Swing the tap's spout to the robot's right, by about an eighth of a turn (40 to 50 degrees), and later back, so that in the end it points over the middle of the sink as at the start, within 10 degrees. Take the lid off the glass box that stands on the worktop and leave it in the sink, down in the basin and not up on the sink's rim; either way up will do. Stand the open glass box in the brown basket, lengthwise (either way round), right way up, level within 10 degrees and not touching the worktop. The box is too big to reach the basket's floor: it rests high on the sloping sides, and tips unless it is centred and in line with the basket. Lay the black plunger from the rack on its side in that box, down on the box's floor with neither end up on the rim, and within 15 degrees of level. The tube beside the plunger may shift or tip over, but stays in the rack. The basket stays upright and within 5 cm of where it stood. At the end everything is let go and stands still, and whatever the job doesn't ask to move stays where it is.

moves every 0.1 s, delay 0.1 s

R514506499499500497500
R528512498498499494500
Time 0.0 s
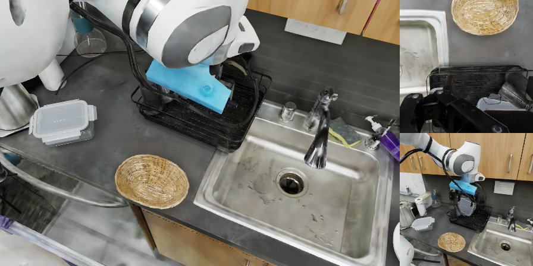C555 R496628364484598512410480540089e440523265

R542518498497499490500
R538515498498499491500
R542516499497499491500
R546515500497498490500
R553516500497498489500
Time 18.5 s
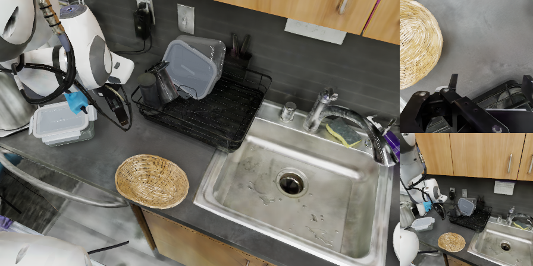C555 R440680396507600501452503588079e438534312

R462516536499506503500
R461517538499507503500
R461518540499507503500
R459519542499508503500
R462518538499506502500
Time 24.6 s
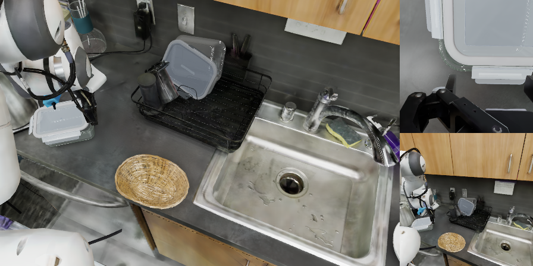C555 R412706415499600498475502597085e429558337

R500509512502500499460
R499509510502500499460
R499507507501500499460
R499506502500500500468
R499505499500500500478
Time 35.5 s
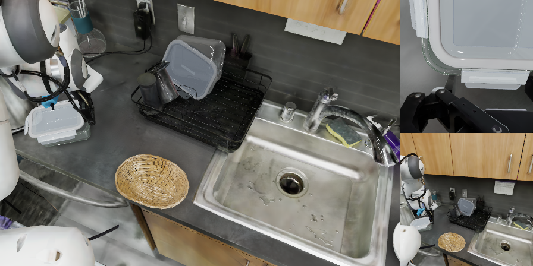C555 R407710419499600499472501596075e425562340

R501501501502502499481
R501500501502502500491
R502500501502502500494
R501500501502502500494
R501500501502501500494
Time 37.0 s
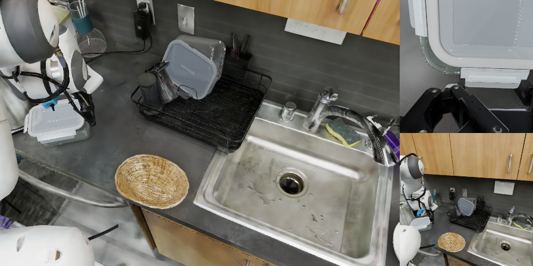C555 R407711420499600501473499596063e425562340

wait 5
R501485499499500499490
R501470500
R507452502
R513439502
R512450500
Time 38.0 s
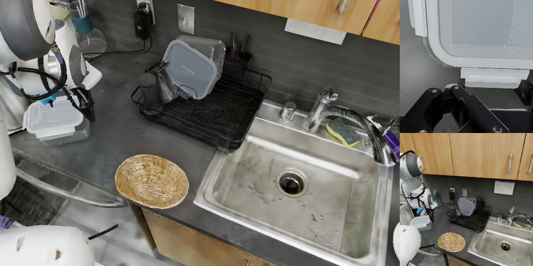C555 R409703421500600502473498596063e425558337

R509466497
R504484495
R502496495498499501490
R501500496498499501490
hold
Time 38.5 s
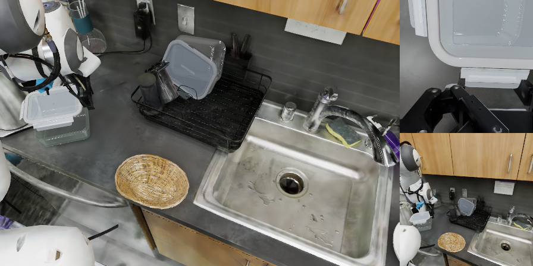C555 R411694420501600501474499597063e426552333

hold
R499498501
R498498502
R497498502
R497498502
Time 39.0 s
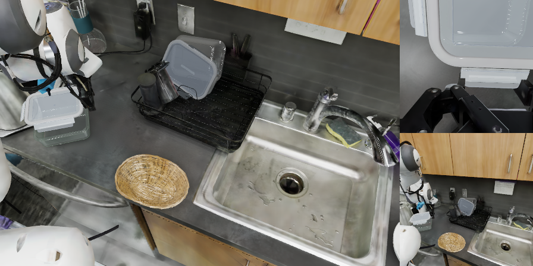C555 R412694420501600500473500596063e427552333

R498499502
R499500502
hold
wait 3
R511501491500491500490
R522501482500483500490
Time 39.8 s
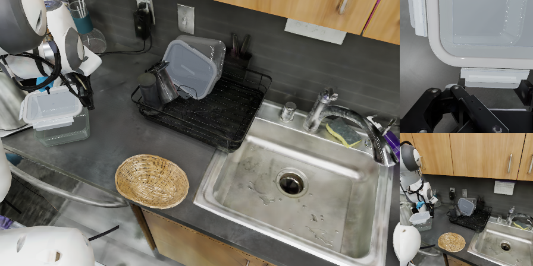C555 R411694420500600500472500596063e428551332

R532501473500477500490
R539499467501474500490
R540497465502472500490
R539496464503471500490
R537495464503471499490
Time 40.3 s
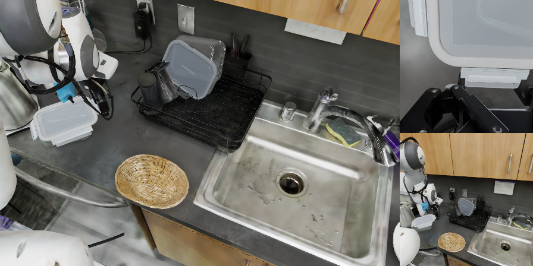C555 R423695413499600497447502585063e434549330

R536495464503471499490
R536495464503471499490
R536495464504471500490
R537496464504471500490
R538496465504471500490
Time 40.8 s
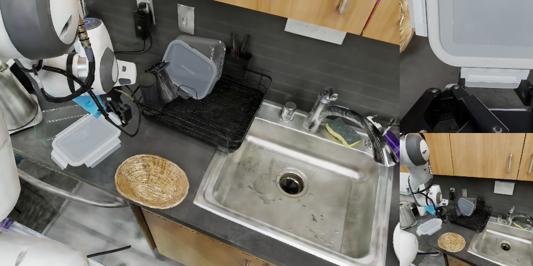C555 R437695401499600497421501561063e442544325

R527496474503479499490
R526496475503479499490
R527496475504478499490
R521497480504481499490
R527497478504481499490
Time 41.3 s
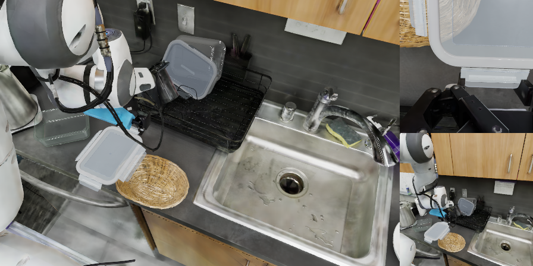C555 R451695391499600497406500535063e449541320

R531498476503479500490
R525497480503482500490
R530498479504480499490
R532498478504478499490
R526498481504481499490
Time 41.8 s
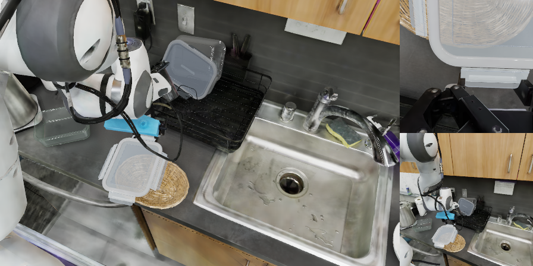C555 R463696384499600496401499512063e455540316

R529498480504481499490
R532498480504479499490
R528498482504481499490
R532499481504481499490
R534499481503479499490
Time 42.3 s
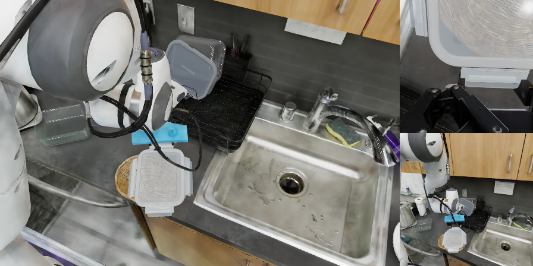C555 R474696378499600497400498491063e461539313

R530499483503481499490
R533500483503480499490
R534501482503479499490
R531501484503481499490
R533503483503480499490
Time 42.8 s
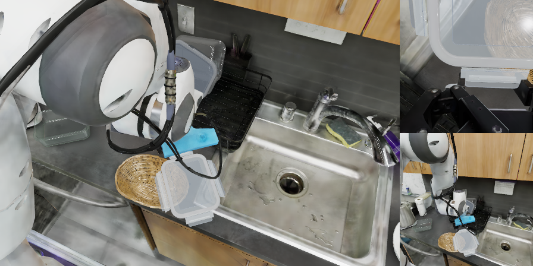C555 R489696370499600497406498466063e468539308

R535504483503479500490
R532505486503481500490
R536507487503481500490
R539509489502481500490
R539510491502481499490
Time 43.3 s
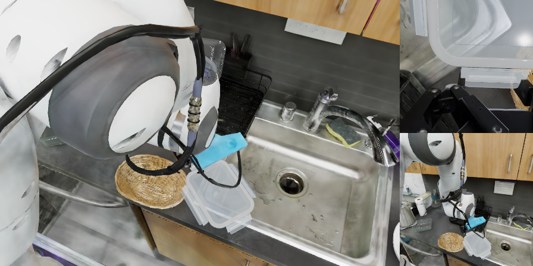C555 R503697363499600498416498445063e474540303

R542512493502481500490
R543513494502481500490
R546513495501481500490
R535512498501485500490
R536513500501486500490
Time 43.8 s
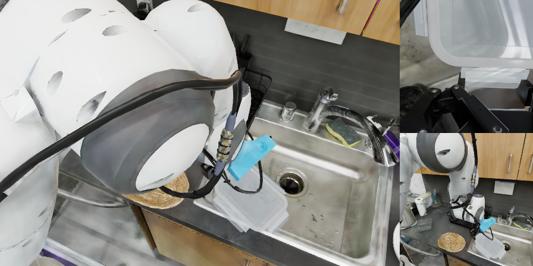C555 R518699358500600499429499430063e481543299

R537514502501486500490
R543515502501485499490
R535514502501489499490
R537516503501489500490
R539517504501489500490
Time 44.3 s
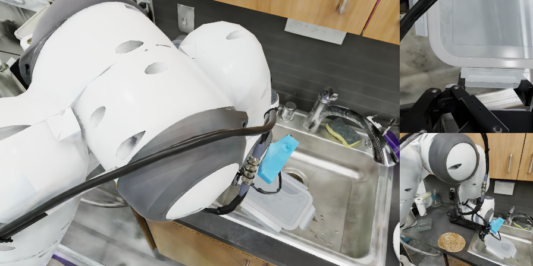C555 R533702357500600499441499419063e489549297

R545518506501488500490
R537516506501491499490
R538518506501490499490
R539520506501489499490
R544521506501488500490
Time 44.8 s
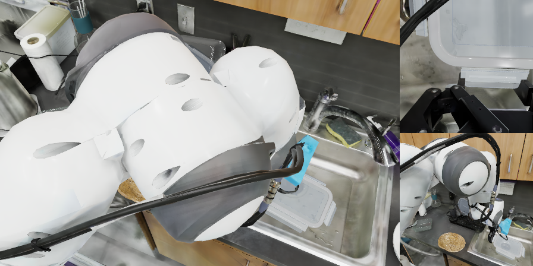C555 R547705356500600499451499413063e496556295

R537518506501491500490
R536525507501492500490
R535532507501491499490
R537538507501490499490
R530534507500492499490
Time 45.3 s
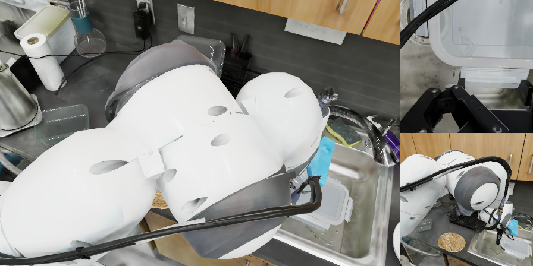C555 R558710356499600500459499409063e502564294

R525541505500494500490
R520546505500495500490
R518553505500495500490
R515545504500496499490
R511548504500497499490
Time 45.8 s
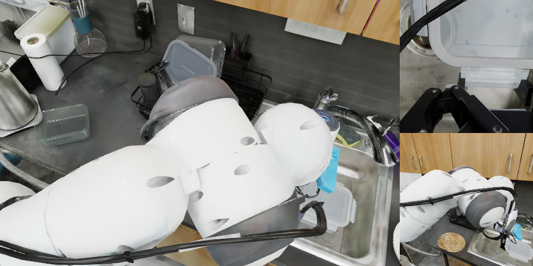C555 R565722357496600500465499406063e508577295

R508550505
R507552505
R506546506500498498490
R506544507500498497490
R507539507501498497490
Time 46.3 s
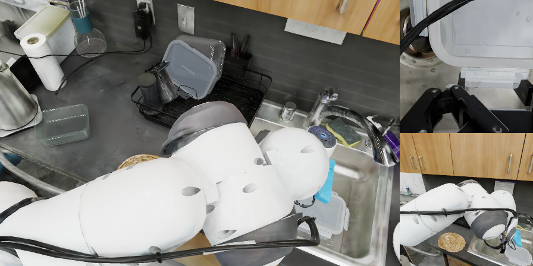C555 R566736356494600500465498406063e511589297

R507535506501498496490
R506531506501498496490
R506528506500498496490
R506524507500498496490
R505522507500498496490
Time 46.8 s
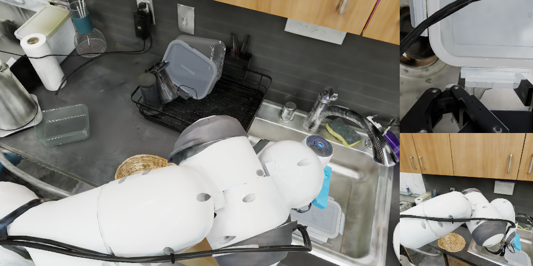C555 R567745356493600501465498406063e512597298

R505521506500498496490
R504520505500498496490
R504520504500498496490
R503517504500498496490
R503515504500498496526
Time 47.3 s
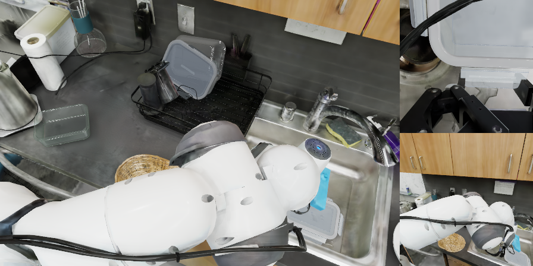C555 R567749357493600501465498406063e512601299

R503512505501498496526
R502511505501498496525
R502510504500498496516
R502510504500498496507
R501509504500498497500
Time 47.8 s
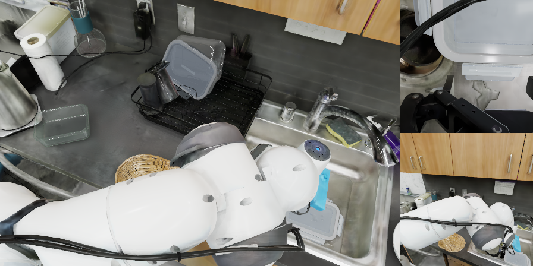C555 R568750357494600501465499406088e512603299

R501507503
R501504502
R502501500
R502499499
R501498499
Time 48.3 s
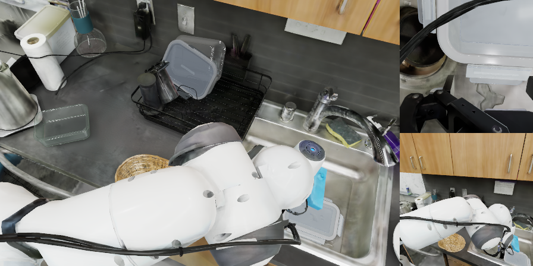C555 R568752358496600501467500405088e512605300

hold
R499499499
R498499499
R498499499
R498499499
R498499499
R498499499
R498499499
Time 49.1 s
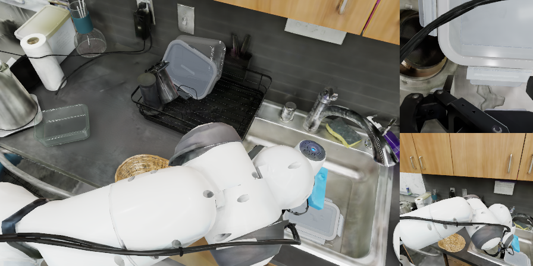C555 R568752358496600501467500406088e512605300

R498499499
R498499499
R498499499
R498499499
R498499499
hold
hold
hold
R500498500
R500498501
R500498501
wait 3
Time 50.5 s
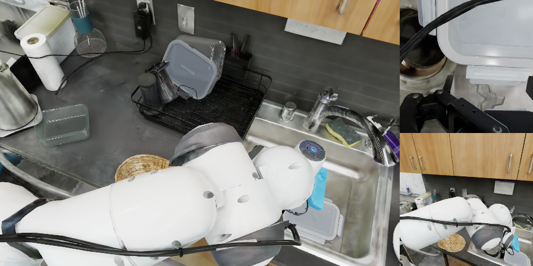C555 R568752358496600501467500406088e512604300

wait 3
R499477498500501500500
R499454497501502500500
R498433496501503499500
R497420494501503499500
R494416492501504499500
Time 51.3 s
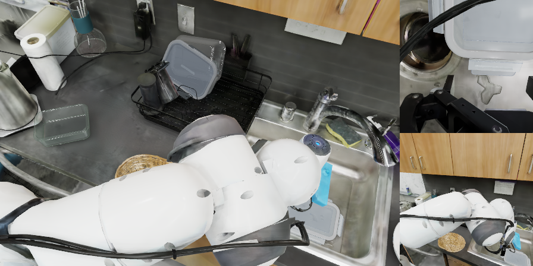C555 R570739359497600503465502406088e511593298

R490417491501504500500
R491419490502505500500
R493421490502506500500
R502423489504510499500
R510425489505513498500
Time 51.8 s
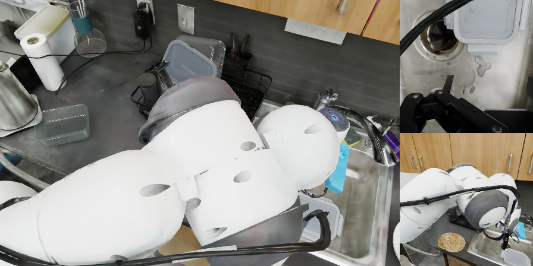C555 R570709357500600505460505408088e506570291

R522429488508517496500
R530432488509520495500
R537436488511523495500
R542438491512524494500
R545440493513524493500
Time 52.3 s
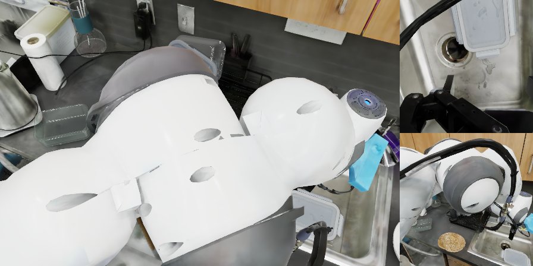C555 R581684351507599513440515421088e499555284

R547440494514524492500
R549441496514525491500
R551441497514525491500
R553455504512522492500
R555469512511518493500
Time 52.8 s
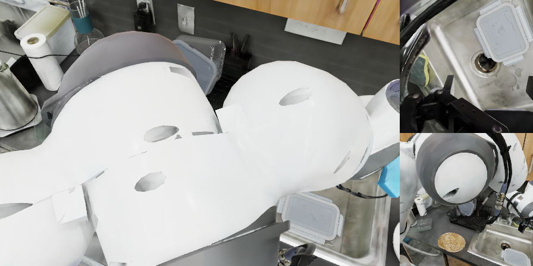C555 R597663347521595522423530444088e495549280

R556482517510515494500
R557499524509512495500
R558513530508510495500
R559523534507508496500
R549521529506506496500
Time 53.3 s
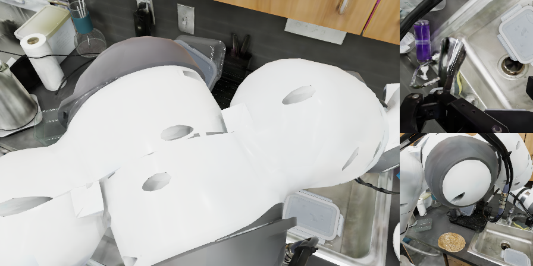C555 R610660351528593524417536457088e498553282

R546528528505504496500
R543533525504504496500
R543536525503503496500
R538530522503503496500
R534529520502502496500
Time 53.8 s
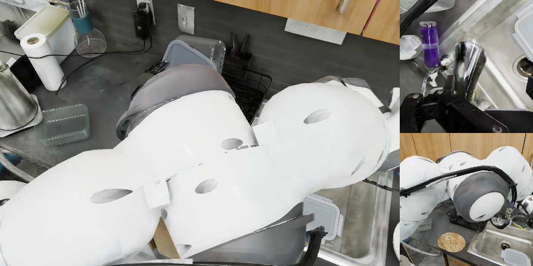C555 R618669357528592526416537461088e505564287

R531526517502502496500
R528524514501501496500
R526522513501501496500
R524519512501501497500
R522516511501501497500
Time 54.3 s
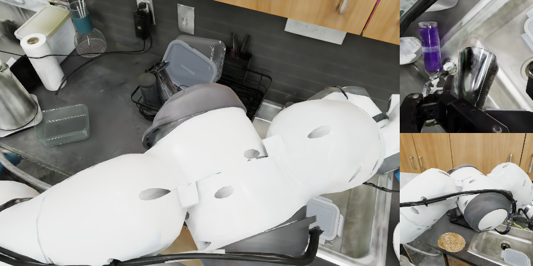C555 R622677361529592527416538462088e509574290

R520514510501501497500
R518514509500501497500
R517514509
R517514509
R515511508
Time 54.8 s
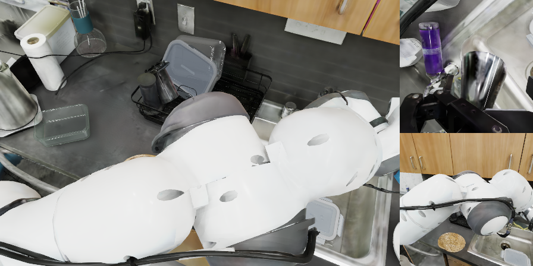C555 R625681362530592527416538462088e510579292

R514508506
R513506505500500498460
R512505505500500498460
R511505505500500498460
R511504504500500498464
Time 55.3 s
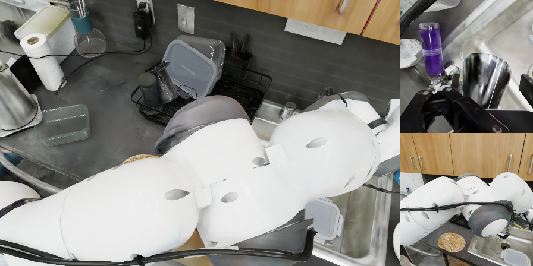C555 R626683363530591527416539463071e511581293

R510501503500500498474
R506501502500500499484
R504501501500501499484
R503501501501501499484
R503501500
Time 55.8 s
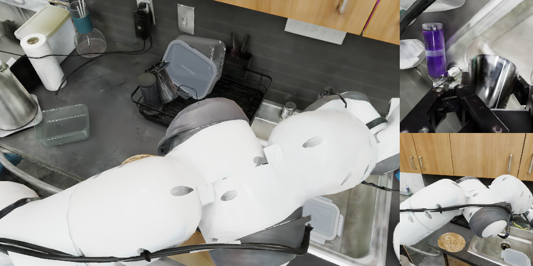C555 R628683364531591527417540462056e511583294

R502501500
R502501500
R502501500
R502501500
R502501500
R502501500
R502501500
R502501500
R502501500
R502501500
R502501500
R489501495501508499490
R475501489501515499490
R472501488501516499490
R457501484501520501490
R446500481501523502490
R448500483502521503490
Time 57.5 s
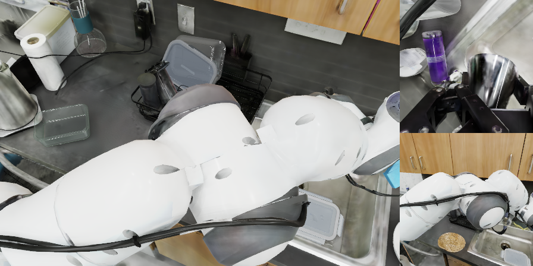C555 R625683363537590522414542472055e508578297

R441500484502522503490
R437500486503524503490
R442500489503521503490
R438500492503522503490
R435500495503524503490
